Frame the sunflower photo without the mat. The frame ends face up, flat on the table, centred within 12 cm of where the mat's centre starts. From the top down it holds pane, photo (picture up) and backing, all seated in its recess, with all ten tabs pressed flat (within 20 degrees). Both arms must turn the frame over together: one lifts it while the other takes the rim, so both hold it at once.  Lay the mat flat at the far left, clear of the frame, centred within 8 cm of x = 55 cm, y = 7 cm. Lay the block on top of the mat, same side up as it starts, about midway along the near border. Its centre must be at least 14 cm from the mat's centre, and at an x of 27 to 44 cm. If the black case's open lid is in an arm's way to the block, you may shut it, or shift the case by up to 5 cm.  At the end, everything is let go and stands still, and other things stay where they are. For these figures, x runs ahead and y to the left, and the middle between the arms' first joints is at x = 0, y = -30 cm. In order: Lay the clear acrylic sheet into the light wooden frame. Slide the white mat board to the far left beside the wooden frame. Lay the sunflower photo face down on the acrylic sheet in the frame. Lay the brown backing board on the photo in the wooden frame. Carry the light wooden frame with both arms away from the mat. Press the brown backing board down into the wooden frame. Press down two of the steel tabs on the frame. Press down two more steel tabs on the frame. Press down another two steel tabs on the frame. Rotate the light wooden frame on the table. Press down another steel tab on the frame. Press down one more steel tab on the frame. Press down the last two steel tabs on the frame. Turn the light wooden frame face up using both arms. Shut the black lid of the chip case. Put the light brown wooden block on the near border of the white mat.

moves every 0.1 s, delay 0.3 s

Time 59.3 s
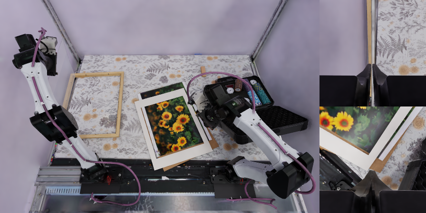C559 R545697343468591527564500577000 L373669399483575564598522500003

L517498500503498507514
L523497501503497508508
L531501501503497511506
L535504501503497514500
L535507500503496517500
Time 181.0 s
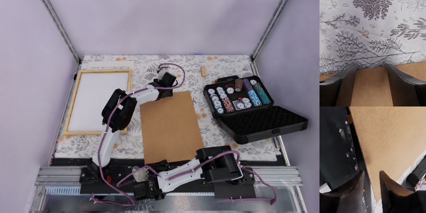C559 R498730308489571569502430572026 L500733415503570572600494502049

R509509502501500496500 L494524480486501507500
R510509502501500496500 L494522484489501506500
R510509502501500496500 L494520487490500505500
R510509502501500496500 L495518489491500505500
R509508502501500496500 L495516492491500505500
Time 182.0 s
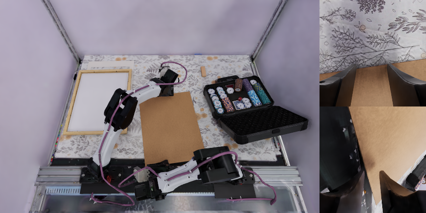C559 R500733309491571570500429571026 L501732413502577564600497499049

L493517492495499504500
L493516493495499504500
L493515493496499504500
L494513494496499503500
L494513494496499503500
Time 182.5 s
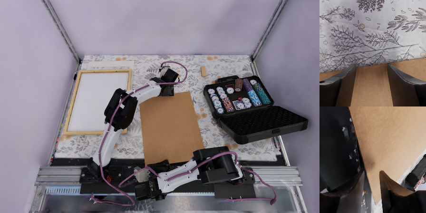C559 R501733309492570571499429570026 L501733413502578563600498499049

L494512494497499503500
L494512494497499503500
L494512494497499503500
R500503501 L494512494497499503500
R500506504 L494512494497499503500
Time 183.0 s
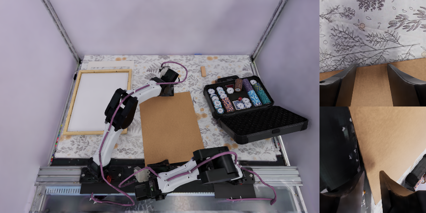C559 R501733309492570571499429570026 L501733413502578562600499499049

R500508506 L494512494497499503500
R500510508 L494512494497499503500
R499510506 L494512494497499503500
R499508504 L494512494497499503500
R498506504 L494512494497499503500
R498504506 L494512494497499503500
R498504508 L494512494497499503500
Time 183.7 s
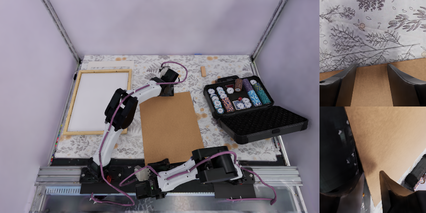C559 R501735311492570571499428570026 L501733413502578562600499499049

R498503509 L494512494497499503500
R498502510 L494512494497499503500
R498501510 L494512494497499503500
R497500508 L494512494497500502500
R498500507 L495512494497500502500
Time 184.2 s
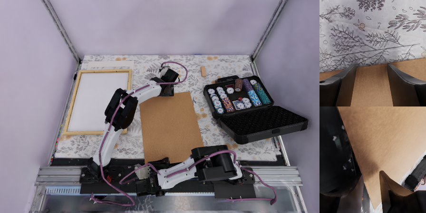C559 R501736313493570571498429570026 L501733413502578562600499499049

R498495507500501503500 L495512494497500502500
R498489507502501503500 L495512494497500502500
R498484507503501504500 L495512494497500502500
R498479508505501504500 L495511494497500502500
R498471509512501504500 L495511494497500502500
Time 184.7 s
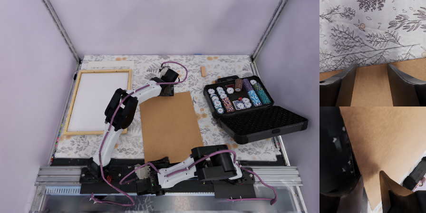C559 R501736313492570571496429570026 L501733413502578562600499499049

R497463509520501504500 L495512494497500502500
R497456510527501504500 L495511494497500502500
R496450513533500503500 L495511494497500502500
R496452517530499502500 L495511494497500502500
R497454522525499502500 L495511494497500502500
R497453526521499502500 L495511494497500502500
R496452527520498502500 L495511494497500502500
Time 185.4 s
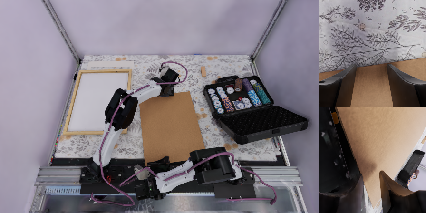C559 R501731313494559581499419559026 L501733413501578562600499499049

R495455525518498502500 L495511494497500502500
R495458522516498503500 L495511494497500502500
R495461519514498503500 L495511494497500503500
R495462516513498503500 L495511493497500503500
R495463516513498503500 L495511494497500503500
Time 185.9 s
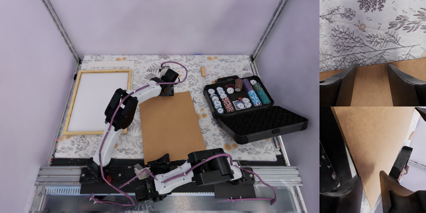C559 R502728316494552585498414552026 L501733413501578563600498500049

R495463516512498503500 L495511494497500503500
R495466515512498503500 L495511493497500503500
R495472512510498502500 L495511493497500503500
R495482507509498501500 L495511493496500503500
R496491504506498500500 L495511493496501503500
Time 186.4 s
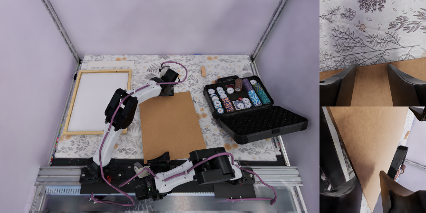C559 R501723318493548587499412548026 L501733413501578563600498500049

R497497502504499501500 L495511493496501503500
R497501500 L496511493496501503500
R498503499 L496511493496501503500
R499504498 L496511493497501503500
R499505498 L496511493497501503500
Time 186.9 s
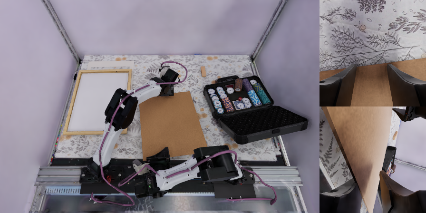C559 R501717321491541591499409541026 L501733413501578563600498500049

R499505498 L496511493497501503500
R499505498 L495512493496501503500
R499505498 L495512493496501503500
R499504498 L495511493496501503500
R499504498 L495511493496501503500
R499504498 L495511493496501503500
R500504499 L495511493496501503500
R500503499 L495511493496501503500
R501502499 L496511493496501503500
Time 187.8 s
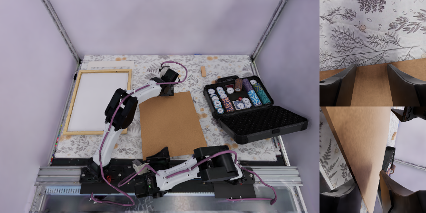C559 R500717321491540591500409540026 L501733413501578563600498500049

L496511493496501503500
L496511493497501503500
L498502498497501502500
L500494502496501503500
L493477495496501503500
L487461487497501502500
L478456475498499495495
L472450467499497488494
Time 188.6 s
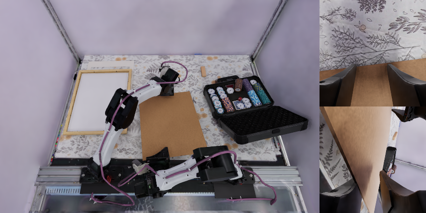C559 R500718321491540591501409541026 L501733413500579561600500500049

L476447470501497484495
L482449475504496479500
L490449482508496475500
L490451481510495472500
L501449495513497475500
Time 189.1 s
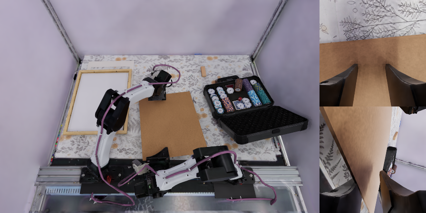C559 R500718321491541591501409541026 L488730399498586551600499505044

L502450497513496475500
L502451497514496474500
L494454487513495473500
L498452496513496477500
L498452495513497477500
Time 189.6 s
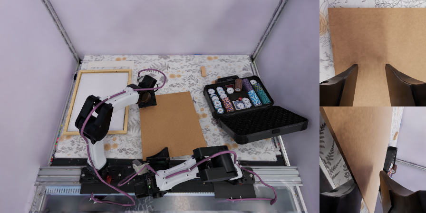C559 R500718321491541591500409541026 L479728387509587548598483512044

L500454496514497476500
L492458485512496474500
L496456494513497478500
L498452498515497477500
L498455496515498476500
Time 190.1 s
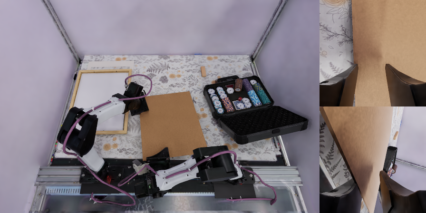C559 R500718321491541591500409542026 L469726375520585548592467521044

L491460485513497475500
L495460493513498479500
L500460493514498477500
L502466488513497474500
L511483484511498477500
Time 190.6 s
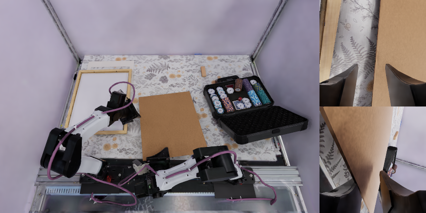C559 R500718321491541591500409542026 L460722365530580552581450530044

L523490490512499483500
L529483506515503488500
L531480514515503491500
L524477522516500492500
L525480522516500493500
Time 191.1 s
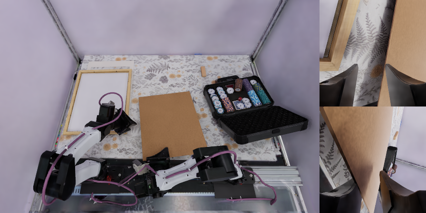C559 R500718321491541591500409542026 L461726354540576551571439535044

L525484519515500494500
L524484519515500494500
L523483519515500495500
R499499501 L521486517513500495500
R498498501 L519487514511500496500
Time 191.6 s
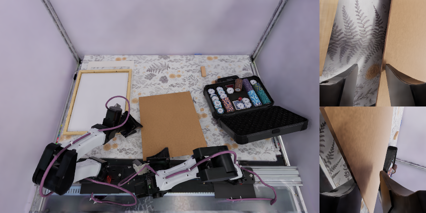C559 R501718320492542590500409542027 L467729355543573553569436532044

R498498501 L517488512510500496500
R498497501 L515490509509500497500
R498497501 L515491507509501497500
R498497501 L514493506508501498500
R498497501 L513494504507502498500
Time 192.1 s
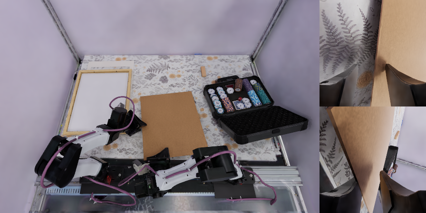C559 R501719320492543590499410543027 L472729358544569557567432530044

R498498501 L510494503506502499500
R498498500 L507494501505502499500
R498499500 L506494500504502500500
L505494499504502500500
L505494499504502500500
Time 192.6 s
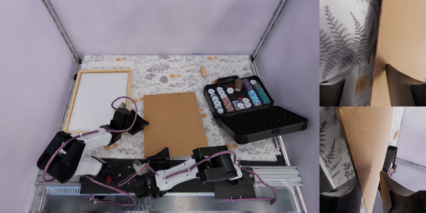C559 R501719320492542591499409542027 L474729359545567560566430529044

L505494499504502500500
L505494499504502500500
L505494499504502500500
L504494499503502500500
L503495499502502500500
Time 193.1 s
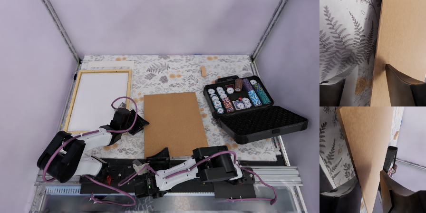C559 R500719321491542591500409542027 L475729359544566561566430528044

L503495500
L502495500
L502496500
L502496501
L502496501
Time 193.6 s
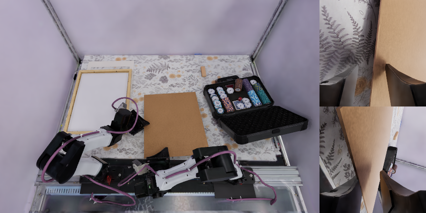C559 R500718321491541591500409541027 L475729359543566562567431527044

L502496501
L502496501
L502497502
L502497502
L502497503
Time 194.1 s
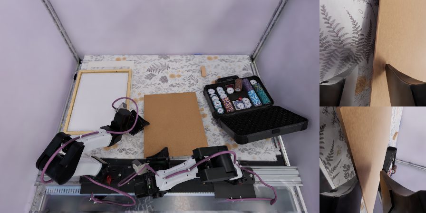C559 R500718321491541591500409541027 L475729359544566561567431526044

L502497503
L502497503
L502497503
L501497503
L501497503
L501497503
L500498504
L500498504
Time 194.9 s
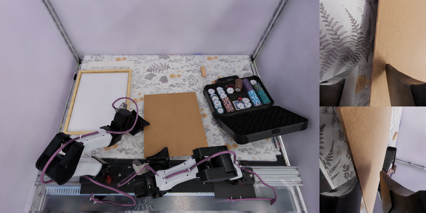C559 R500718321491541591500409541027 L475729358545566561567431526044

L503497506502501499500
L506496509502502498500
L510495511503503498500
L511494513504504498500
L511493514505504497500
L512491514505504497500
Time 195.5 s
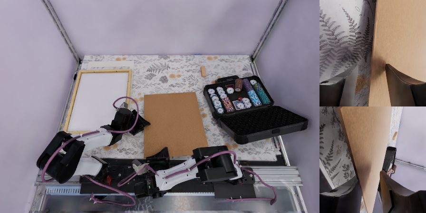C559 R500718321491541591500409541027 L477729359546566559567431525044

R501500500499500499515 L509487512507502495491
R501500500499500500515 L506482510508501493491
R501500500499500500512 L504479508509499491493
R501499499 L503477506509498489500
R501501498499500500513 L502475504511498488489
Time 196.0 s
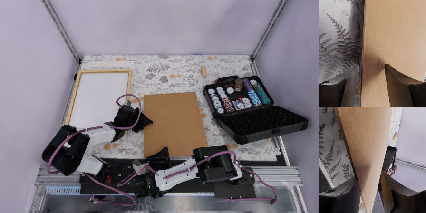C559 R500718321491541591500409541041 L480728361550564558567429521036

R501503498499500500513 L502474502511498487489
R501505497500500500510 L502474502512498486491
R501506497 L502473503512497486500
R501510494 L503473504512497487490
R501514492 L505472504511498487491
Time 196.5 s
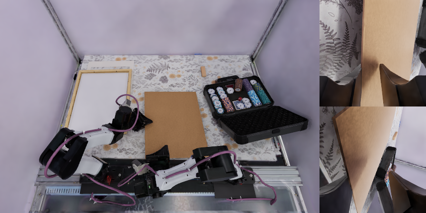C559 R500718321491541591499409541055 L481724361555556562562423515025

R501517489 L506470505512498488493
R500520488 L506470504512498488500
R501515481499501500500 L506469503510498490484
R501511474498501500500 L507468502508498492484
R502508478 L506471503507498493491
